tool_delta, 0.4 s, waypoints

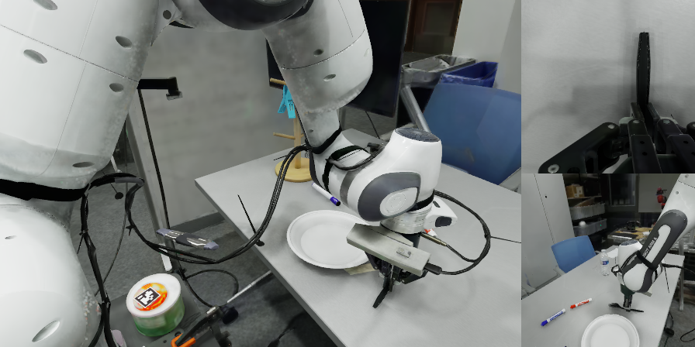R 240 568 508, -1 100 1, -74 -1 67, 9. Camera 582, -3 49 87, 100 6 0

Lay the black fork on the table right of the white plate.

R502501499500500500491
